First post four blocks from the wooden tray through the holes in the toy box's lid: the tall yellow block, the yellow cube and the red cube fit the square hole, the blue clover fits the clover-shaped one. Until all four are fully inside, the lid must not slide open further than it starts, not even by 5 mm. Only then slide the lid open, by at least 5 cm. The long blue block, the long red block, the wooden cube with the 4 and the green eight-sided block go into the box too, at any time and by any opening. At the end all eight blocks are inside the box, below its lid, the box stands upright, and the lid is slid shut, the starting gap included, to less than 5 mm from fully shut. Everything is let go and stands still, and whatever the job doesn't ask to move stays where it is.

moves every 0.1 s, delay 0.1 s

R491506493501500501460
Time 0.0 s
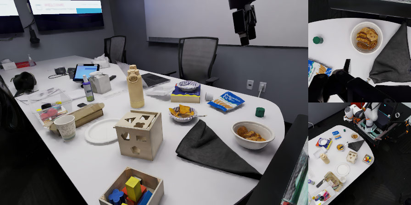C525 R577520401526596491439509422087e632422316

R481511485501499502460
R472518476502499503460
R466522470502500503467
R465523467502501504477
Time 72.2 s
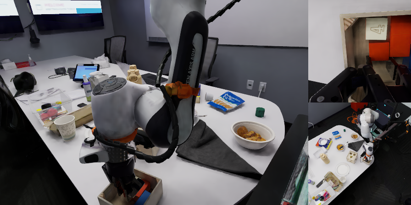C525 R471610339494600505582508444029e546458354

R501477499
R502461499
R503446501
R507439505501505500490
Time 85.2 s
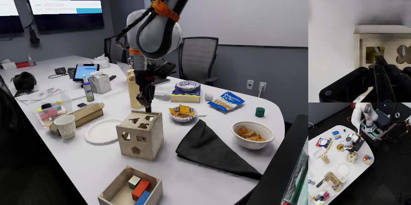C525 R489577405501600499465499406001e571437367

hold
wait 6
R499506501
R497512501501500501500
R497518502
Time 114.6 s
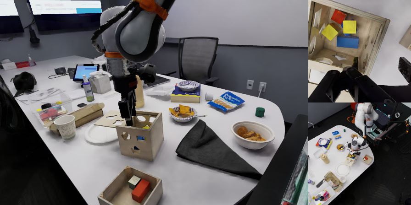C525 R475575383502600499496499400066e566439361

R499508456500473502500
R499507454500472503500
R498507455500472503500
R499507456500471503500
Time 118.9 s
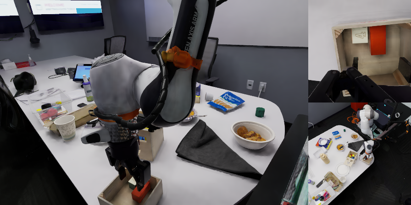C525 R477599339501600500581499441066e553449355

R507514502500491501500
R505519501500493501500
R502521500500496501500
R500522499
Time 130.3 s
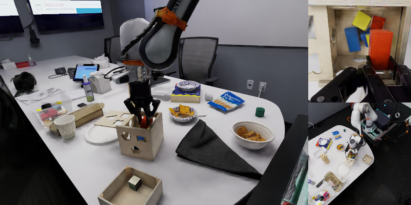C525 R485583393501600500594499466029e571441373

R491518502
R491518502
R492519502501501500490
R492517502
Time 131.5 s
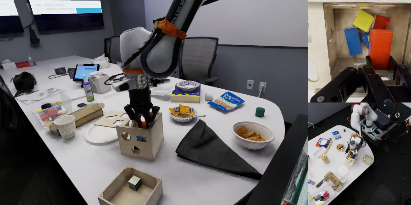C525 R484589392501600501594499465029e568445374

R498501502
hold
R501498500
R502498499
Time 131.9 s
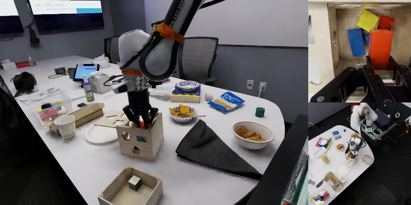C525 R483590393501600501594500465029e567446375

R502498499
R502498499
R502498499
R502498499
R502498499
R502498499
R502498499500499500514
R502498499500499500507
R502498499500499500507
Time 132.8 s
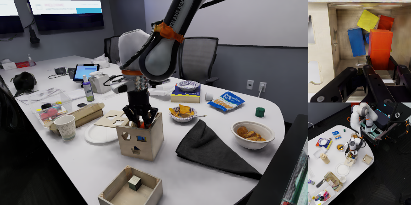C525 R482590393501600501594500465032e567446375

R502498499
R502499499
R502499499
hold
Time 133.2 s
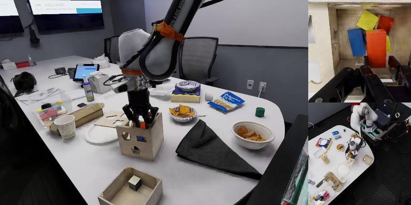C525 R483590393501600501594500465035e567446375

hold
hold
hold
R501488500
R502475499499500499500
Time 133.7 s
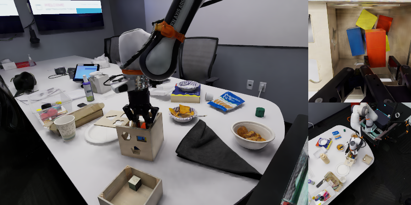C525 R483590393501600501594500466035e567445374

R506463500
R510456500499502498500
R522459501499504498500
R532466502499504498500
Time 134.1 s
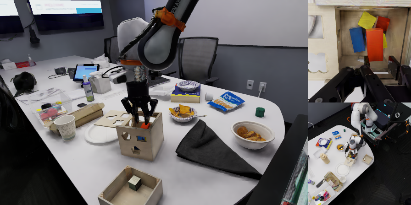C525 R483582394500600502594501466035e570442373

R543478504499504498500
R550488505498505499500
R543494504498504500500
R541498504498505501500
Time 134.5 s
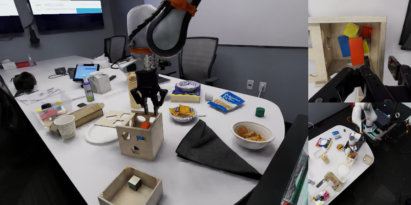C525 R492574396502600502593499463035e578434369

R541501504499505501500
R543503504499505502500
R531501503499504502500
R533501505499504502500
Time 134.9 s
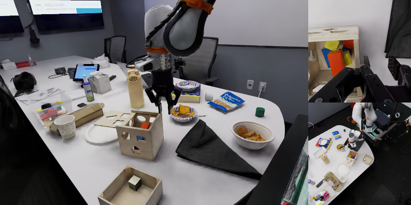C525 R507576399502600502591499460035e584430366

R535501506499505501500
R540502508499505501500
R531501507499504501500
R532501509500504502500
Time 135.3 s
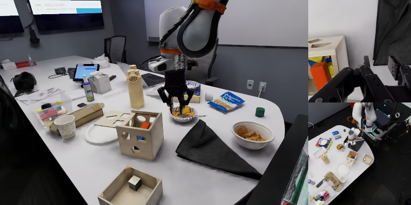C525 R516577400502600501590499457035e587428365

R534502510500505502500
R540503511500505502500
R531501509500505501500
R532501511500505501500
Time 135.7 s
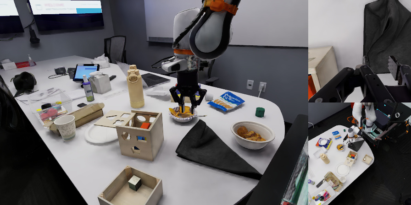C525 R527579402502600501589499454035e591427364

R533501512500505501500
R538503514500505502500
R530502512500504502500
R531502513500505502500
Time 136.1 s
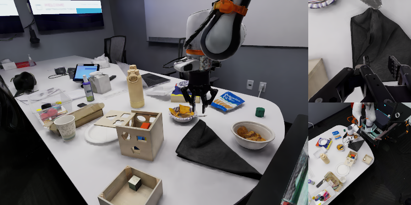C525 R540581406502600501587498450035e594425363

R532502514500505501500
R537503517500505501500
R529502514500504501500
R531503516501505502500
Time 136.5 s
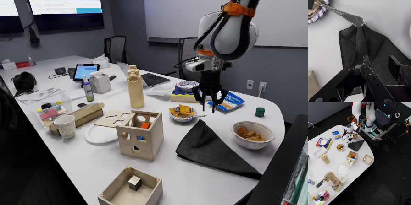C525 R551583409503600500585498447035e597425363

R532503517501505502500
R538504519501505501500
R530502516500504501500
R531503518500504501500
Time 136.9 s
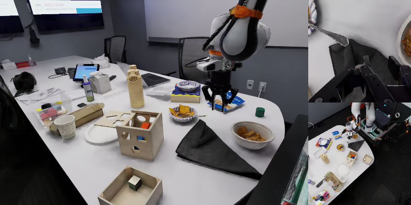C525 R560584412502600501583499444035e600425365

R532504520500504501500
R537506522501505501500
R529505519501504501500
R530507520500504501500
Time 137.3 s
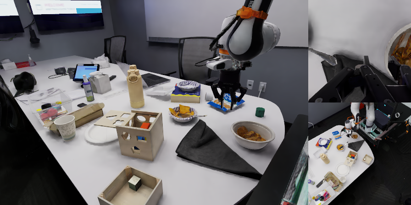C525 R571585417502600501581499441035e603425366

R531509521500504501500
R536511525500504501500
R528511522500504501500
R529512524500503501500
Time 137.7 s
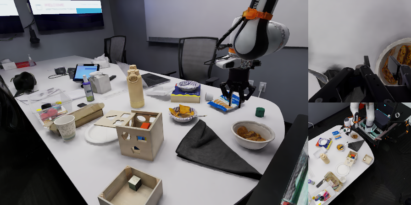C525 R582586422502600501578499437035e606425368

R530512527499503501500
R535513532499503501500
R528512529500503500500
R530513529499503500500
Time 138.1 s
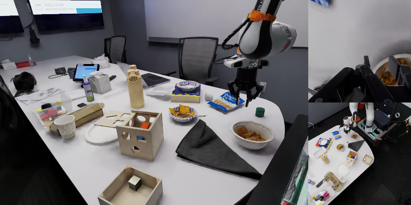C525 R592588426502600501576499435035e609426371

R531514530499503500500
R536515533499503501500
R530514528
R533515529499503500500
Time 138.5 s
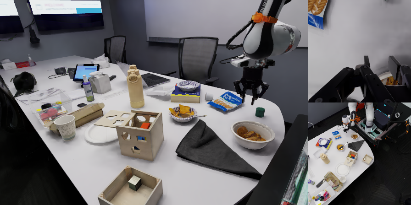C525 R600589432502600502574500432035e612428374

R534515529499503500500
R537515532499504500500
R530514527499503500500
R529515525498502500500
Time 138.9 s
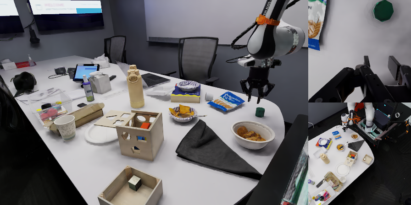C525 R611591439502600502571500430035e617431378

R526515523498502500500
R524514522
R522513520
R520513518497501500500
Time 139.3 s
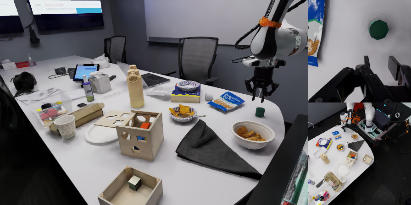C525 R617593443502600503570501428035e620433381

R516512515497501500500
R513513513
R510514512
R509515511
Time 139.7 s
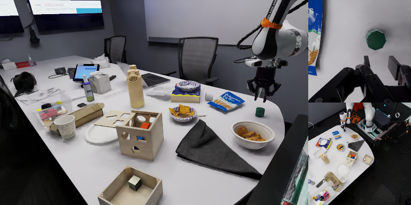C525 R622594446502600502569501428035e623435383

R509516510
R509516510
R508514509
R507512509
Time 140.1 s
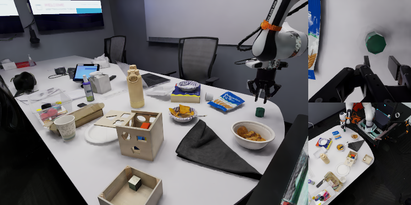C525 R623596447502600502569500427035e623436385

R506509509
R505508508
R505508508
R505508507
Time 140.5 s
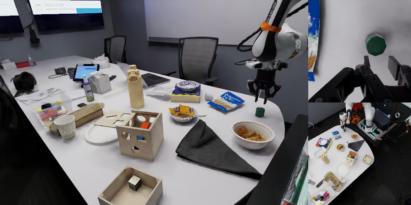C525 R624597447502600502569500427035e624437386

R504507506
R503506504
R502503502
R500501501
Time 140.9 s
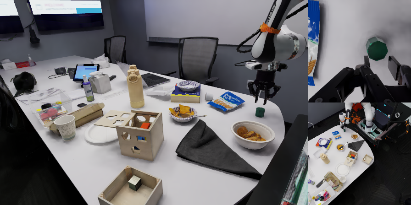C525 R625599449502600501569499427035e624438388

hold
R499498499
R499498499
R499498498
R499498498
R499498498
R499498498
R499498498
R499498498
R501501500501509500527
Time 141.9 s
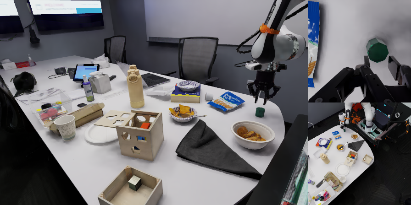C525 R625599449502600500569499428035e625439389

R502503501502517500527
R503506502501524500524
R502509502501527500514
R501512502501528500505
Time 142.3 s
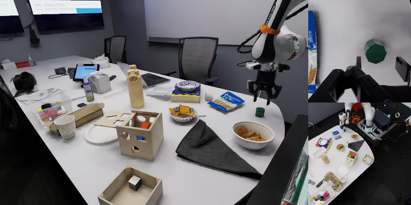C525 R626600449502600500559498419060e624439389

R500515503502528501500
R500519504502520501500
R500522505502513501500
R500520506502508500500
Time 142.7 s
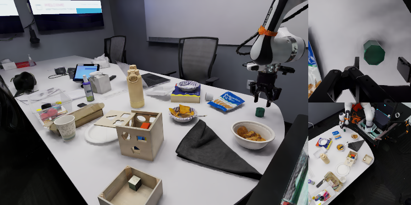C525 R627602448502600499540498408062e623440390

R500519508502506500500
R499517509502505500500
R499515509502504500500
R499515508502504500500
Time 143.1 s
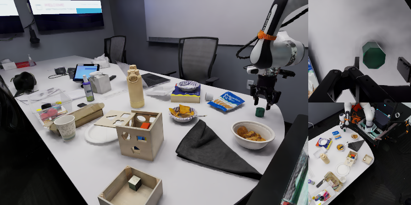C525 R627605447502600499538498407062e623443393

R500516507501504500500
R500516507501503500500
R500514507502503500500
R500511508502503500500
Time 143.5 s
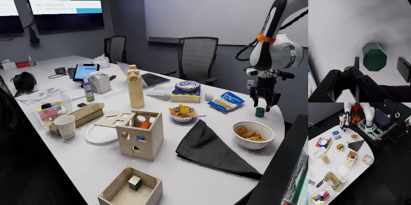C525 R627608447502600498537498407062e623444394

R500509507502503500500
R500508508502503500500
R500507508502503500500
R500507508502503500500
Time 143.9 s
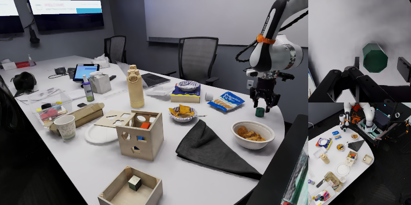C525 R627608447502600498537498407062e623445395

R500507506501503500500
R499505504
R499503502
hold
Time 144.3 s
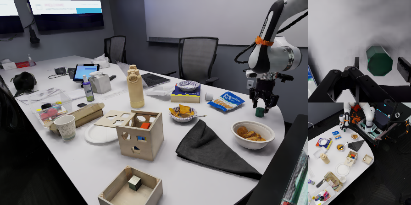C525 R626610449502600499535499406062e623447396

hold
R501498499
R501498499
R500498499
R500498499
R500498499
R500498499
R500498499
R500498499
R500498499500500500460
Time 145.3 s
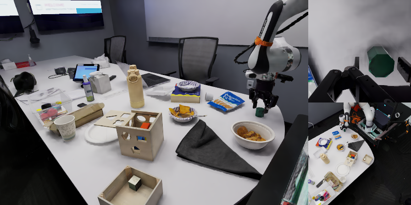C525 R627611449502600500535499406062e623447397

R500498499500500500460
R500498499500500500460
R500498499500500500460
R500498499500500500461
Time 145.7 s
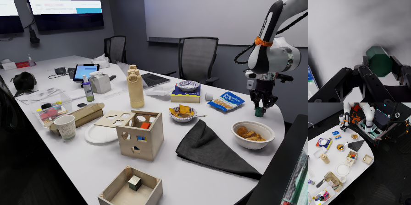C525 R627611449502600500535499406038e623447397

R500499499500500500463
R500499498500500500463
R500499498500500500463
R500499498
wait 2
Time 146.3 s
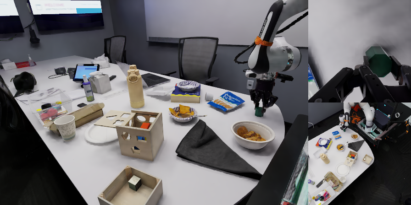C525 R627610449502600500535499406037e623447397

hold
R500487499
R500474498499500500490
R497462496499501500490
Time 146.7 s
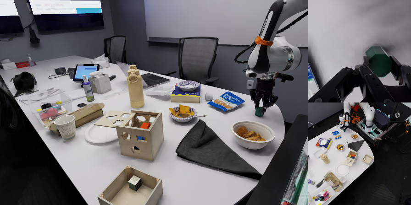C525 R626610449502600500535499406037e623447396

R493454494499502500490
R482453488499504501490
R473456483499505501490
R464465478498505501490
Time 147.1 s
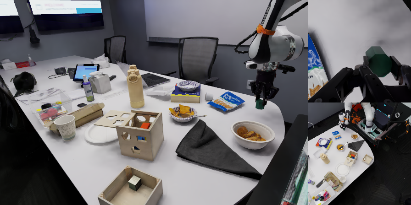C525 R625598449502600500533500406037e621438388

R459473475498506500490
R458479476498505500490
R456484476499506500490
R456486477499506500490
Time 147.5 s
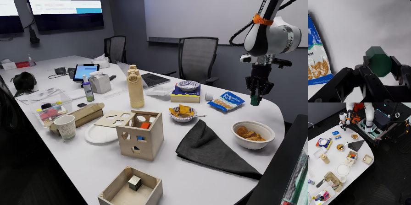C525 R614590443502600500528499404037e616431379

R456487478499506500490
R467489484500505500490
R467489484500505500490
R465489484500506500490
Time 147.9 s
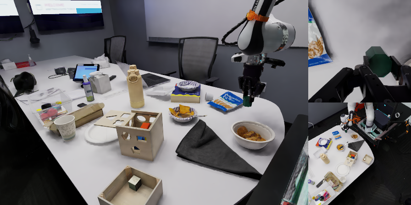C525 R602587436502600499523499403037e611428374

R460488482500506500490
R466490486500505500490
R464489485500505500490
R463489484500506500490
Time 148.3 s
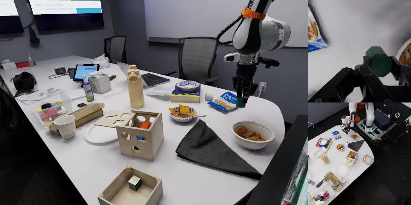C525 R592585431502600499518499402037e607426370

R458488483499506500490
R466489486499505500490
R464489486499505500490
R463488486499506500490
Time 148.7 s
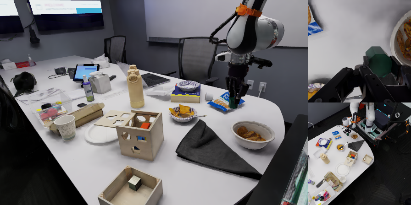C525 R581583426502600499513499401037e604425366

R458488484499506500490
R465490488499505500490
R463489487500505500490
R461489488500506500490
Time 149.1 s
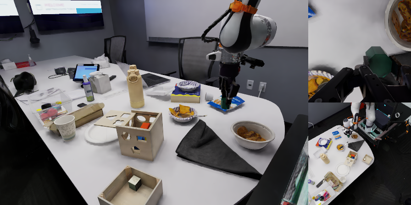C525 R572581422502600499509499400037e602424363

R456488486499506499490
R464490489499505499490
R461489491499505499490
R458489493499506500490
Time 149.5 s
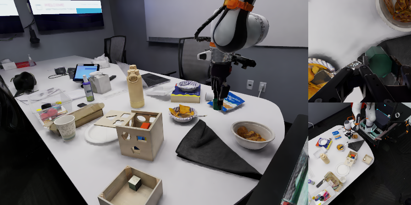C525 R561579417502600499503499400037e600423359

R453488492499506500490
R460490494499505500490
R457490494499505500490
R455489494499506500490
